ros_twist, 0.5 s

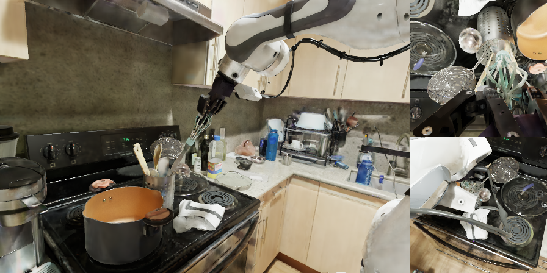R 525 -121 438, 49 5 -87, -5 100 4, 27. Camera 95 453 515, 57 -80 -18, -80 -59 7

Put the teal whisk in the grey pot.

twist: {linear: {x: 0.066, y: 0.150, z: -0.149}, angular: {x: 0.52, y: 0.18, z: 0.15}}
gripper: {position: 0.000}
